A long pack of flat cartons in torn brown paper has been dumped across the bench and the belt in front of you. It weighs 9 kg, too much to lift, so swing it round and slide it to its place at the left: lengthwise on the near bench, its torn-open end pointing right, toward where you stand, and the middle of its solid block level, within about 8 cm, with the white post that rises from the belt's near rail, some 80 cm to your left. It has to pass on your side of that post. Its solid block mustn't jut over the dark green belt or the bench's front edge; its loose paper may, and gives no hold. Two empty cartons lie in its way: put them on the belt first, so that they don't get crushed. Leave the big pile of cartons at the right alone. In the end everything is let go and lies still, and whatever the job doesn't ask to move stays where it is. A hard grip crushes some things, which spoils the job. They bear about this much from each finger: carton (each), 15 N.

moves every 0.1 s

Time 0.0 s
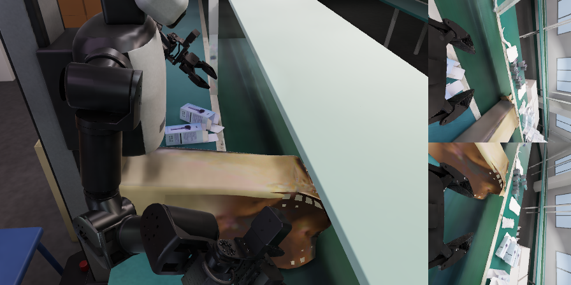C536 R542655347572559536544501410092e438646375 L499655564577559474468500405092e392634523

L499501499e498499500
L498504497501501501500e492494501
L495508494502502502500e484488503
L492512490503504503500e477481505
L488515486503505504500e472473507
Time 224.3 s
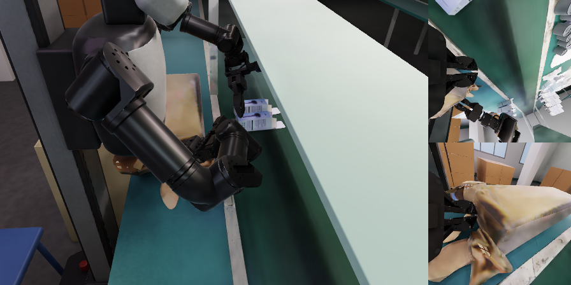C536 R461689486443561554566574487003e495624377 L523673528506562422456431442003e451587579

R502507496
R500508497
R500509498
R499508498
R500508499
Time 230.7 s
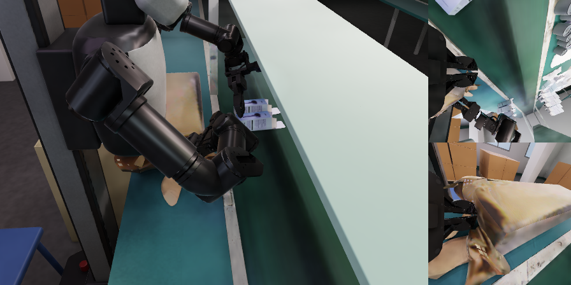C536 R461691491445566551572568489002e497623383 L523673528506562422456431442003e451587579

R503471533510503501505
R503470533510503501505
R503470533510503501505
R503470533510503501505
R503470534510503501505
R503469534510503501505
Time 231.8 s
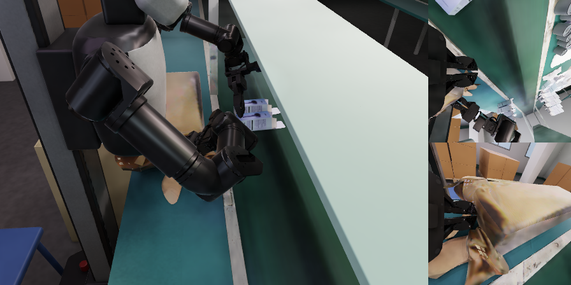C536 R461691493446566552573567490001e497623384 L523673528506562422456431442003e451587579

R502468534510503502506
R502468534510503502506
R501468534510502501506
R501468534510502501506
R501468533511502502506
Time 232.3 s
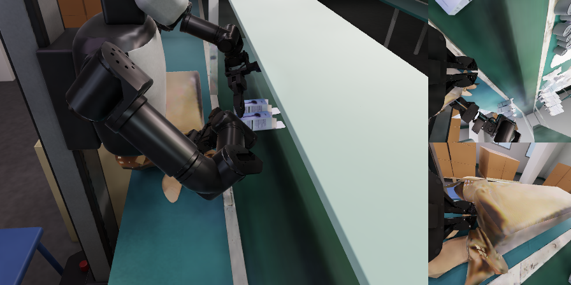C536 R461690495447566553574567491001e497623385 L523673528506562422456431442003e451587579

R501469533511503502506
R500465538512503502506e504496509
R499469534510502502505e505495509
R499469533510502501505
R498464542512502502505e505496513
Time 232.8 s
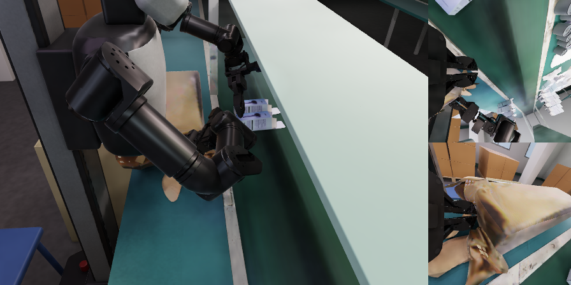C536 R461690496447566554574567491002e497624385 L523673528506562422456431442003e451587579

R498464542512502502505e505495514
R498468536510501501505
R496454558515503502505e504497520
R500500500500500500505
R500500500500500500500
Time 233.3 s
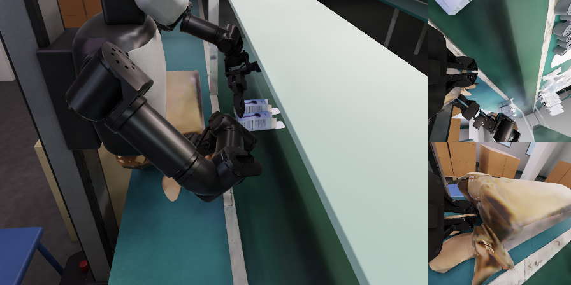C536 R461693493448567552574566490003e496624384 L523673528506562422456431442003e451587579

R500502495
R501505492
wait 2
R501499503
R501499505
R501499505
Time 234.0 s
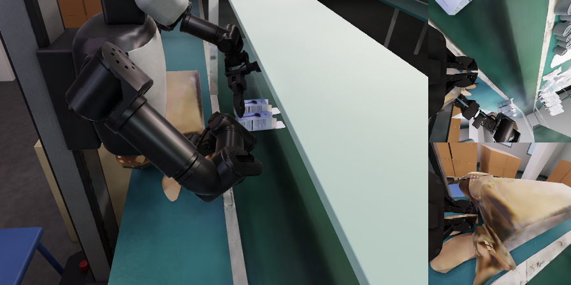C536 R461694492447568551575566490003e497624384 L523673528506562422456431442003e451587579

R501500505
R500500506
R500499505
R500499505
R500500505
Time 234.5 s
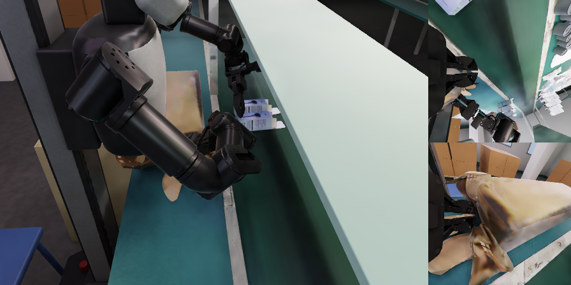C536 R461694494447568551575566489003e497624386 L523673528506562422456431442003e451587579

R500499505
R500499505
R500499506
R500499505
R500500505
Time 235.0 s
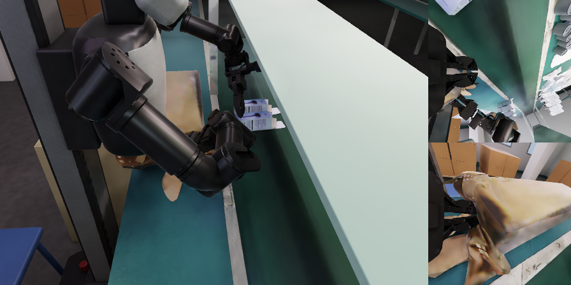C536 R461694496447568551575566489003e497624388 L523673528506562422456431442003e451587579

R500500505
R500499505
R500499506
R500498507
R500497508
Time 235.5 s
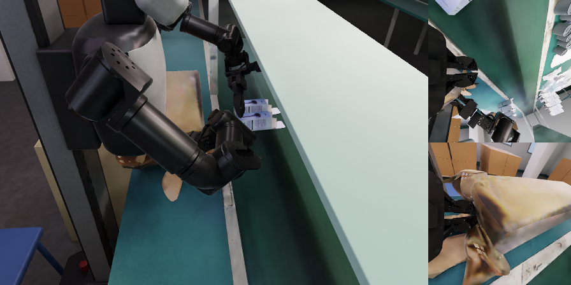C536 R461695497447569550575565489003e497624390 L523673528506562422456431442003e451587579

R500500500500500500500
hold
hold
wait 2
R500492503502501501500
R499486506504501502500
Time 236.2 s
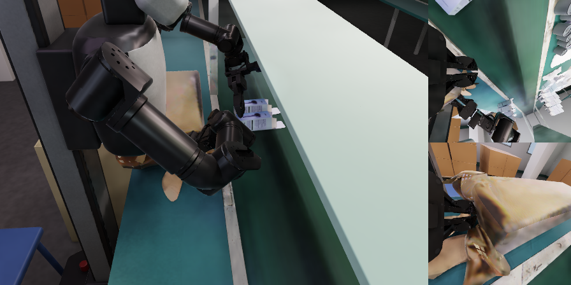C536 R461694497447568551574566489003e497624389 L523673528506562422456431442003e451587579

R499486510505501502500
R499488514506502503500
R499488517507503503500
R499486519508503504500
R499484520508502502500
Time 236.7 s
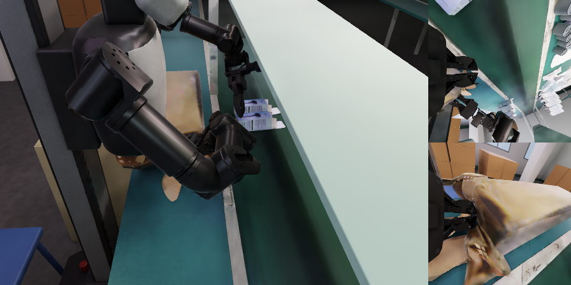C536 R461694497446564554572569491003e496625387 L523673528506562422456431442003e451587579

R500483520506502501500
R501482521506502501500
R502482521506502501500
R502481522507502501500
R502481522507502500500
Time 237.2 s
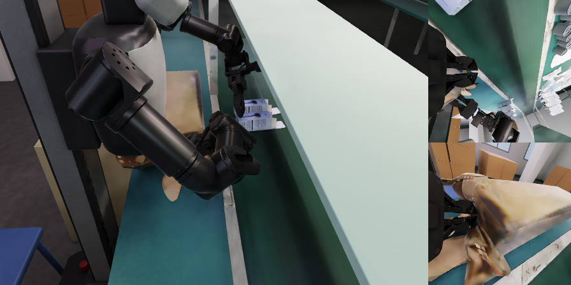C536 R461694497446564554572569491003e496625387 L523673528506562422456431442003e451587579

R501480523507502500500
R501480524507502500500
R502479524507502501500
R502478524507502500500
R502477525507502500500
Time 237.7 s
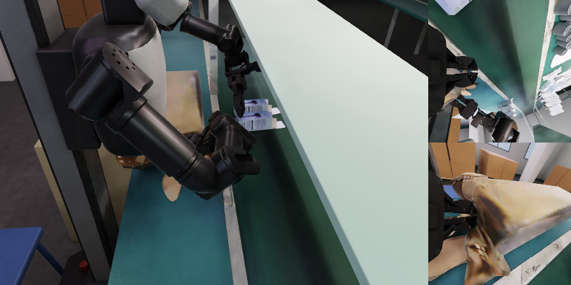C536 R461694497446565554573568491003e496625387 L523673528506562422456431442003e451587579

R502477525508502500500
R503476526508502501500
R503475526508502501500
R502475527508502501500
R502475528508502500500
R502475529508502500500
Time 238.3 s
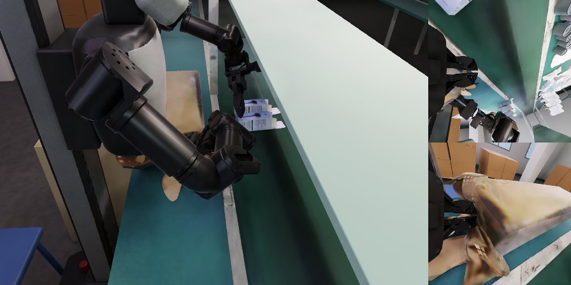C536 R461694497446565553574567492003e496625387 L523673528506562422456431442003e451587579

R502474529509502501500
R502474529509502501500
R501474530509503501500
R501474531509503501500
R501473531509503501500e504496508
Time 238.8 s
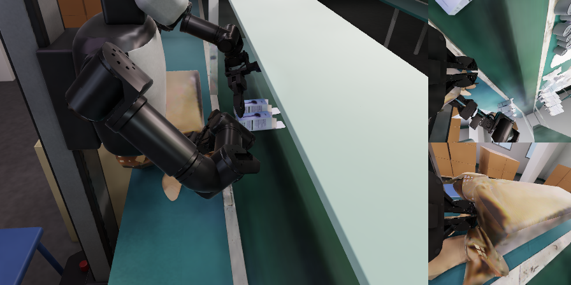C536 R461694498447566554574567492002e496625388 L523673528506562422456431442003e451587579

R501473531509502501500e504496508
R501473531509502501500
R501469536510502501500e502498510
R500473532509502501500
R500473531509502501500
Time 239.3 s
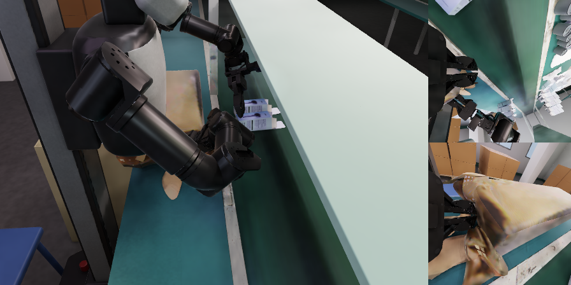C536 R461693499447566554575566493002e497624389 L523673528506562422456431442003e451587579

R500473531509503501500
R500472531509503501500
R501472530510502501500
R501471530510502501500
R500471531510503501500
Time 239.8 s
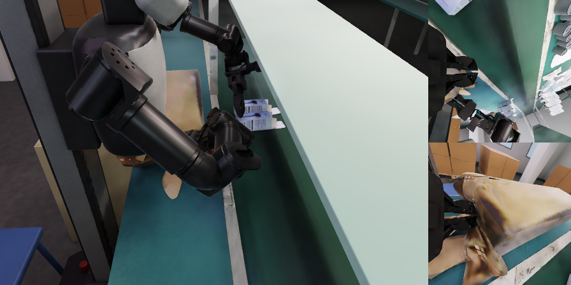C536 R461693499448566554576565493002e497624389 L523673528506562422456431442003e451587579

R500470531510503501500
R500470531510502502500
R500467535511502502500e502498509
R500470532509502501500
R500470532509503501500
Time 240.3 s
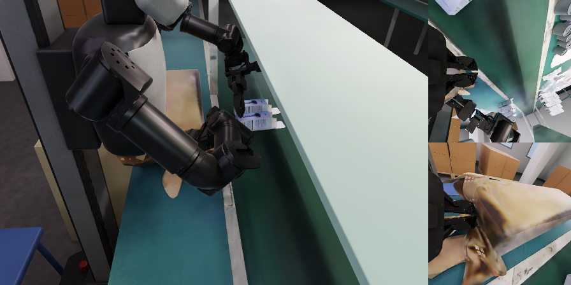C536 R461693501448566555576564494002e497624389 L523673528506562422456431442003e451587579

R499471532509503502500
R499471532510502502500
R499470533510502502500
R499470532510502502500
R499470531510503502500
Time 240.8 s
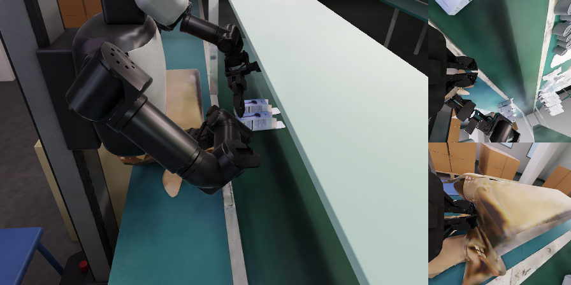C536 R461692502449566555576564495002e497624390 L523673528506562422456431442003e451587579

R499470531510503502500
R499470532510502501505
R499470531509502501505
R499469531509502501505
R498470531510502502505
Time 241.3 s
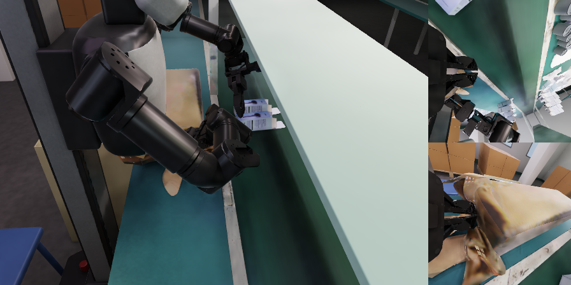C536 R461692503450566556577563495002e497624391 L523673528506562422456431442003e451587579

R498470530510502502505
R498469531510502502505
R498469532510502502505
R498468532510502502505
R498468531510502502505
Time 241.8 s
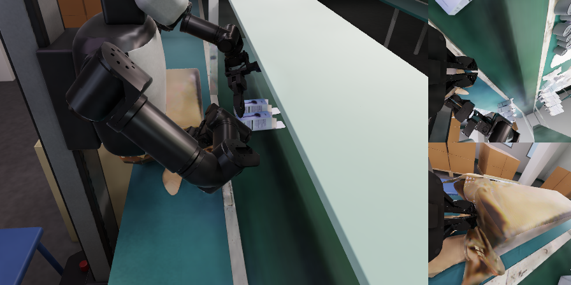C536 R460692504450566556578563496002e497624391 L523673528506562422456431442003e451587579

R499468531510502502505
R498468532510502502505
R498468532510502502505
R498467532510502502505
R497464538511502502505e502497511
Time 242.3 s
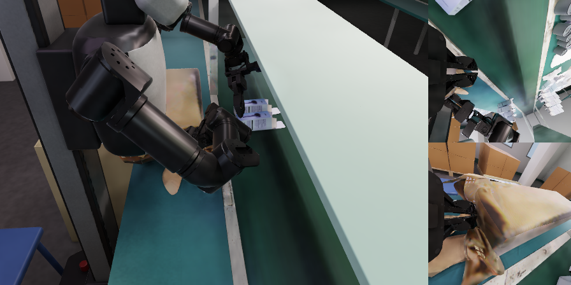C536 R460691505450566556578563496002e497624391 L523673528506562422456431442003e451587579

R497468534510502502505e502497510
R498468531510502502505
R501466535511504502505e502498507
R500468532510503502505e502497506
R501464537511503502505e503497509
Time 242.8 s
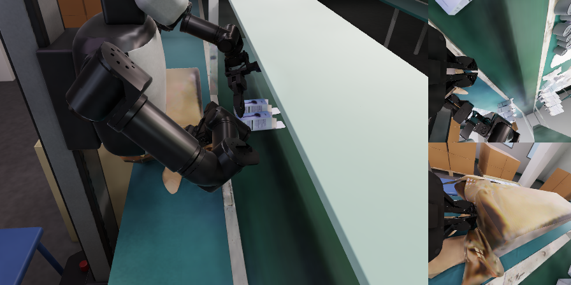C536 R460691506450565557578563497002e497624392 L523673528506562422456431442003e451587579

R500469533510503501505
R499470533510503501505
R499467538511503501505e500499510
R499470534510503501505
R499462548513504501505e500499515
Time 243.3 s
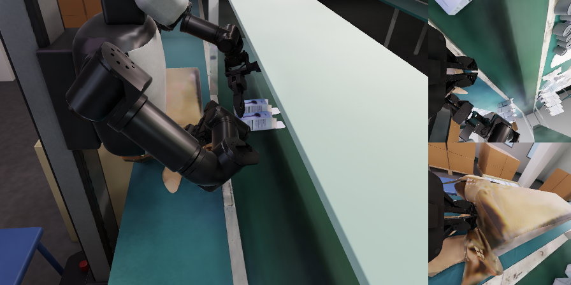C536 R460691505450566556579562497002e497624392 L523673528506562422456431442003e451587579

R496470535510502501505e501498512
R496459555514504502500e500499519
R500500500500500500500
R500500500500500500500
R499503493
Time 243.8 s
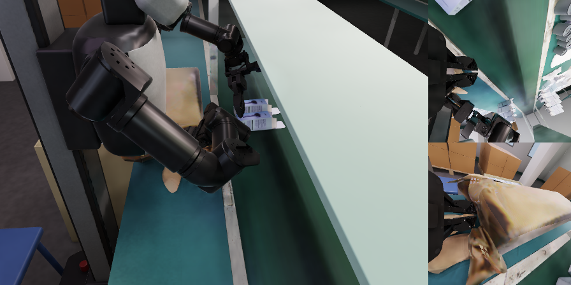C536 R460693503451567556579561496003e497624391 L523673528506562422456431442003e451587579

R502506491
hold
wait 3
R499500502
R499500504
R500500504
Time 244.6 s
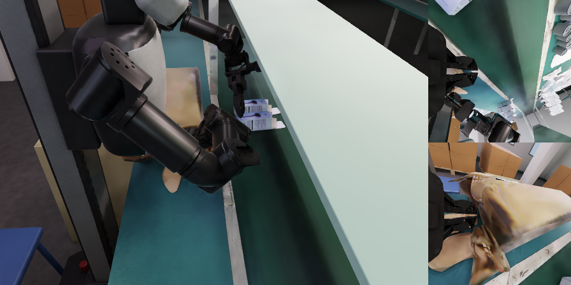C536 R460693503450567555579561496003e497624391 L523673528506562422456431442003e451587579

R500501504
R500501504
R500501504
R500501504
R500501505
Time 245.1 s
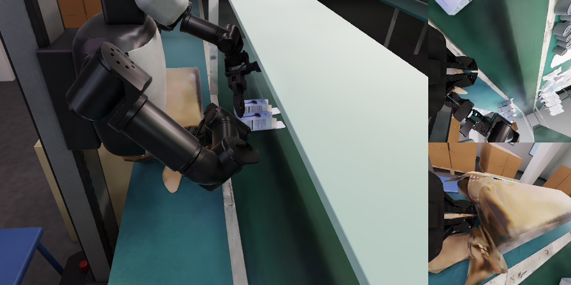C536 R460693505450567555579561496003e497624393 L523673528506562422456431442003e451587579

R500501504
R500501504
R500501504
R499500504
R499500504
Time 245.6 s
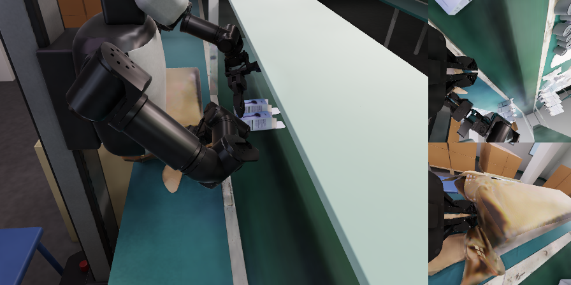C536 R460693507450567555579561496003e497624395 L523673528506562422456431442003e451587579

R499501505
R500501504
R500500500
R500500500
hold
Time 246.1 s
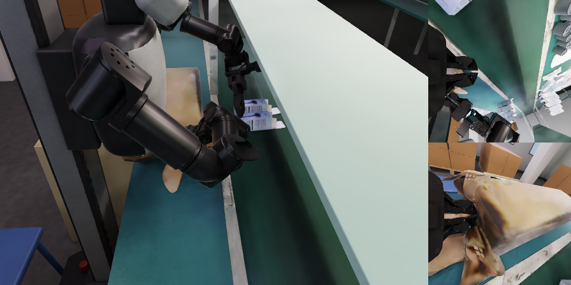C536 R460694507450568555579561496003e497624395 L523673528506562422456431442003e451587579

hold
hold
R501501497e500500499
R506501489499501502500e501499490
R513502476498503505500e502498478
R521501464498505507500e503496465
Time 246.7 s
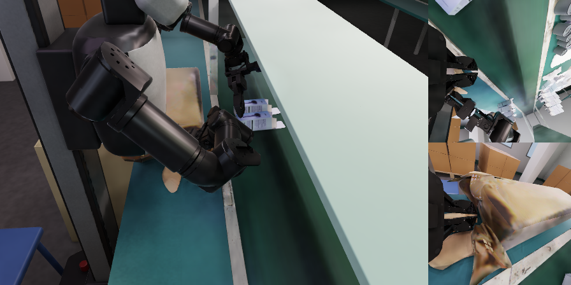C536 R463694501448565555575565493003e497623389 L523673528506562422456431442003e451587579

R526499453498506507500e501493454
R529495445498507508500e499490447
R529491439499508509500e495486442
R529488435499509509500e490482438
R527483432499510509500e485477437
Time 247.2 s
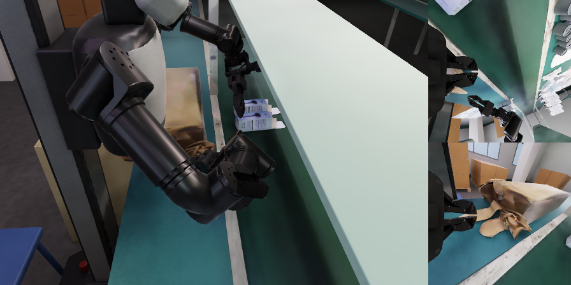C536 R475690470446557561562577483003e493617361 L523673528506562422456431442003e451587579

R524478432499511509500e481473439
R520474432500510508500e476469442
R516471436500509506500e473467447
R512470442500509505500e471467454
R508470449501509505500e471468461
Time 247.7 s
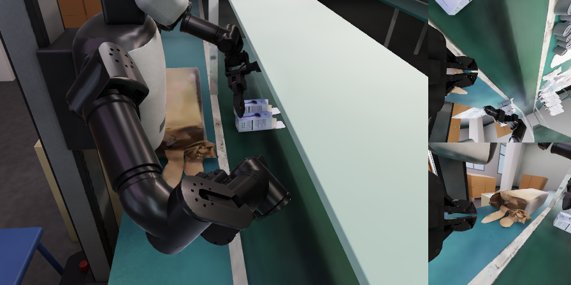C536 R481676438450549571547585474003e481602335 L523673528506562422456431442003e451587579

R504473456501507504500e472470468
R502476465500506503500e476475476
R502481475500504502500e482481484
R501489486e489489491
R500496494e495495496
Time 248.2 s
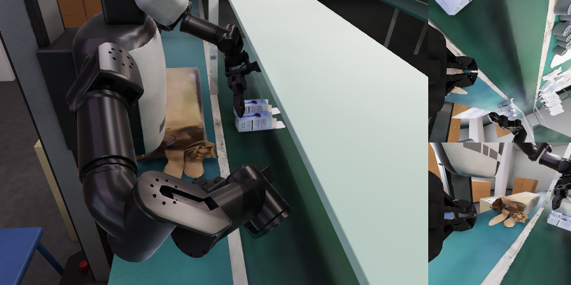C536 R482667425453547575541587472003e471592326 L523673528506562422456431442003e451587579

hold
hold
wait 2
L496502495500503500500e502501499
L486508480500509502500e507506497
L472514460499517505500e515511494
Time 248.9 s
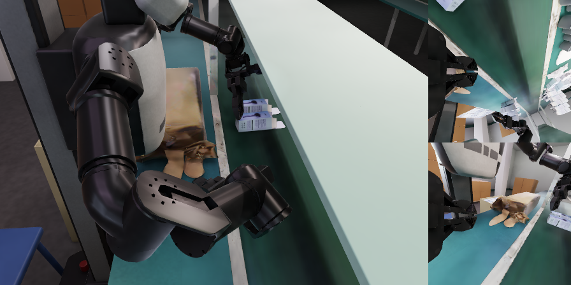C536 R482667424453547575541587472003e471592326 L519675524498563422453431445003e453589578

L457519445499526508500e523516490
L446520440501532508500e529519486
L440517439502537507500e533519482
L437514445503540507500e537519478
L439510454504541505500e539518474
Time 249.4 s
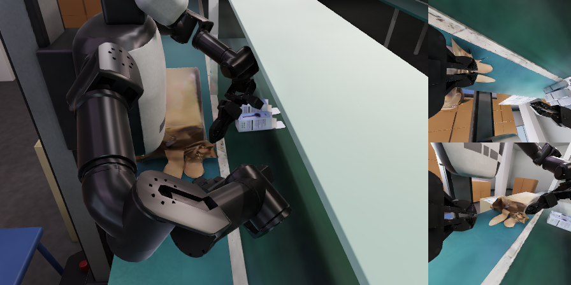C536 R482667424453547575541587472003e471592326 L490684499447563444437426476003e468598569

L443507464506541502500e539515471
L451503473506540499500e538512469
L460499480506538497500e536509468
L469498486505534496500e532506468
L476496489504529495500e527504471
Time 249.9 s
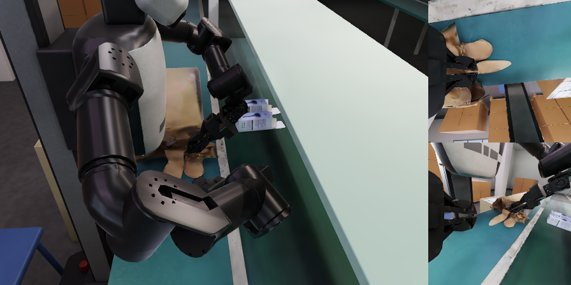C536 R482667424453547575541587472003e471592326 L470685489429570494429430512003e485603554

L483496494504524495500e521502475
L488496495502518496500e516500481
L492497497501510498500e509499489
L497499499501504499500e504499496
hold
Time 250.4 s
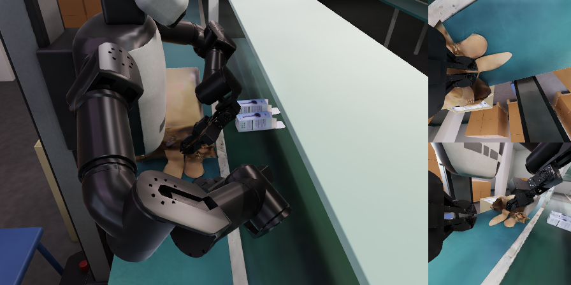C536 R482667424453547575541587472003e471592326 L466684487433574511430433525003e491603547

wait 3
L499500502
L498501503
L498502503
L498503503
L498503503
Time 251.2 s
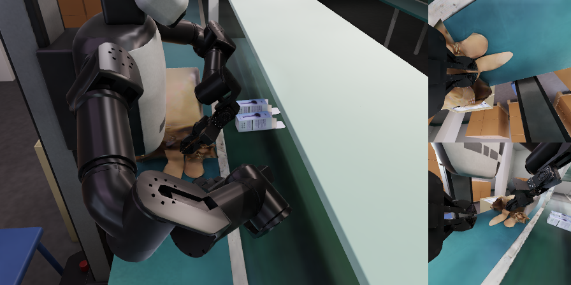C536 R482667424453547575541587472003e471592326 L465685488434574511430433525003e490603547

L497503504
L497503503
L497503503e502496500
L497503503e502496500
L500503504
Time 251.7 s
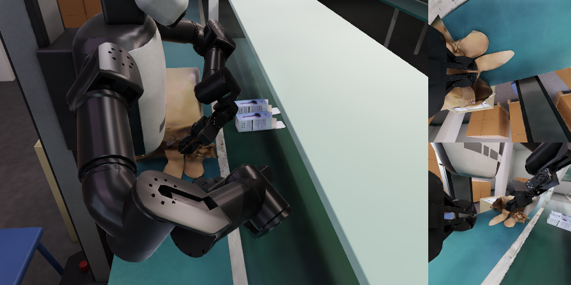C536 R482667424453547575541587472003e471592326 L464686490433574511430433525003e490602548

L499503504501501500500
L498503504
L498503503
L498503503
L498503503
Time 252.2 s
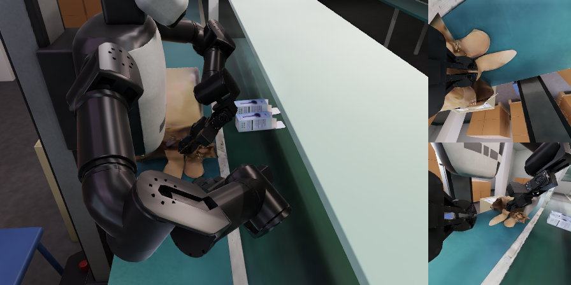C536 R482667424453547575541587472003e471592326 L464687491434574512430433525003e490602548

L497503503
L497503503
L497503503
L497503503
L497503503
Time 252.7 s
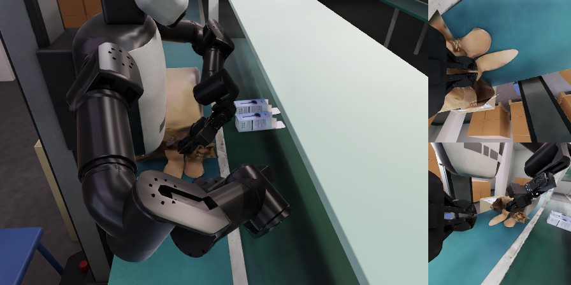C536 R482667424453547575541587472003e471592326 L463688493434574512430433525003e489602549

L497503503
L497503503501501501500
L496503503
L497502503
L498502503
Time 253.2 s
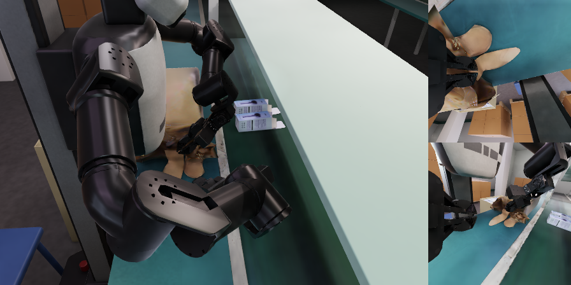C536 R482667424453547575541587472003e471592326 L462689494433573514431432525003e489603550

L498502503
L498502503
L497502503
L497502504
L497503504501501500500
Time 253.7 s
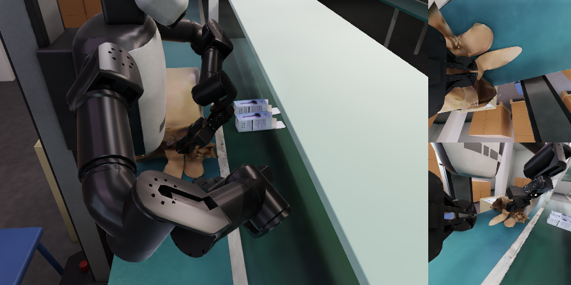C536 R482667424453547575541587472003e471592326 L461690496433573514431432525003e488602551

L497503504e502498499
L497502503
L499501503
L498502503
L498502503
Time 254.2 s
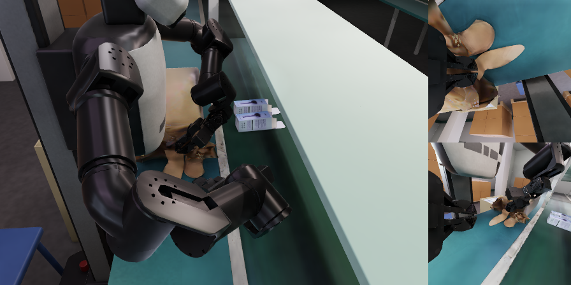C536 R482667424453547575541587472003e471592326 L460691497433573515431432525003e488602551

L497502503
L497502503501501500500
L497502504
L497502503
L498502503
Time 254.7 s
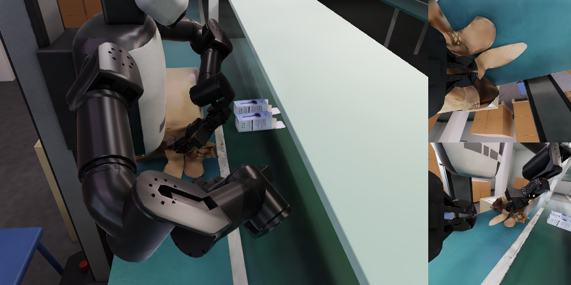C536 R482667424453547575541587472003e471592326 L459692499434573516431432525003e488602551

L498502504
L498502504
L498502503501501500500
L498502503
L498502503
